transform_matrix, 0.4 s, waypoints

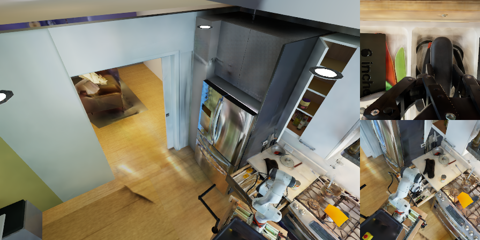R 302 34 -100, -25 4 -97, 33 94 -5, 30. Camera -1034 161 2027, 58 49 -65, 65 -76 0
matrix: -0.911 0.329 -0.250 0.302 0.330 0.943 0.036 0.034 0.248 -0.050 -0.967 -0.100; gripper: 0.030

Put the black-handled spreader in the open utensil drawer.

matrix: -0.911 0.329 -0.249 0.300 0.332 0.943 0.032 0.032 0.246 -0.054 -0.968 -0.100; gripper: 0.000
